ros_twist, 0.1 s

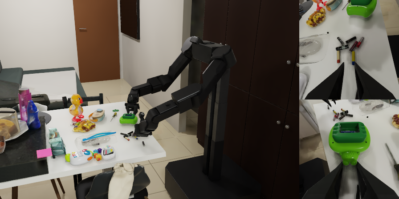R 520 -110 14, 36 72 -59, 89 -46 -1, 35. L 579 221 38, 25 -70 -67, -96 -10 -25, 26. Camera 1034 1684 820, -32 -88 -34, -94 34 0

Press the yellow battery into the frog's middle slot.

right_twist: {linear: {x: 0.000, y: 0.000, z: 0.000}, angular: {x: 0.00, y: 0.00, z: 0.00}}
right_gripper: {position: 0.022}
left_twist: {linear: {x: 0.008, y: -0.002, z: 0.012}, angular: {x: 0.00, y: 0.00, z: 0.00}}
left_gripper: {position: 0.027}
